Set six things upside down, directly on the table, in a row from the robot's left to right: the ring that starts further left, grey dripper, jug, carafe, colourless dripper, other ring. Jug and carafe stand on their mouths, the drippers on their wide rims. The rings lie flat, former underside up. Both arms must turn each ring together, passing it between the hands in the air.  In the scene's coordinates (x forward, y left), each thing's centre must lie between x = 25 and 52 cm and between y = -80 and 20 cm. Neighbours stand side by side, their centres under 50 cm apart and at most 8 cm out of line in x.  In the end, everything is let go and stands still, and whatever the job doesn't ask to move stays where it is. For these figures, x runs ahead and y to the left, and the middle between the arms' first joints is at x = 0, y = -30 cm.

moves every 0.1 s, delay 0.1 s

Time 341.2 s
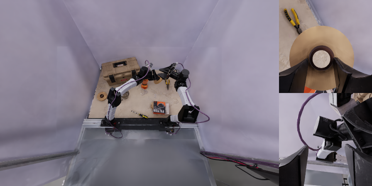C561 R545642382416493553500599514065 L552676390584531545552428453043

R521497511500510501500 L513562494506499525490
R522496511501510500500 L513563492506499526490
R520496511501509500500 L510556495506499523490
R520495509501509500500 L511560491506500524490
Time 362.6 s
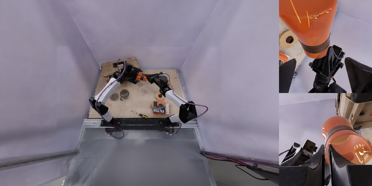C561 R519664391441506581500600492006 L506659384545563563528423557086

R500497501 L498505500
L498505500
R499504501 L499505500
R499506501 L499504500
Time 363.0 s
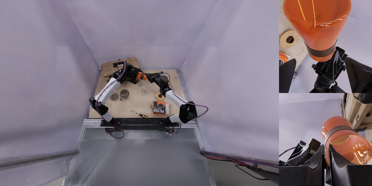C561 R519661391441502581497600496006 L506660383545564563528423558086

R499506501
R500506501
R500505501
R500505501
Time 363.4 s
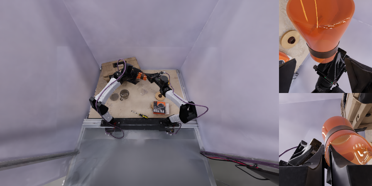C561 R519661391441502581497600496006 L505661383544564562529424558086

R499504501
R499504501
R499504501
R499504501
R500503501
R500502500
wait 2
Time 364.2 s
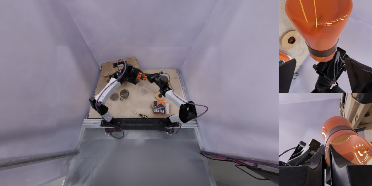C561 R519662391441502581498600495006 L505661383544565562529424558086

hold
L498507505
L496517510499498500500
L499520515
L502516519
L506510522503498498500
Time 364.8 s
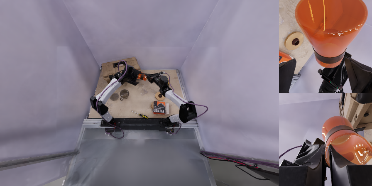C561 R519662391441503581498600495006 L505667384543567561530426560086

L508513522502499498500
L507513519
L507509517
L506505515
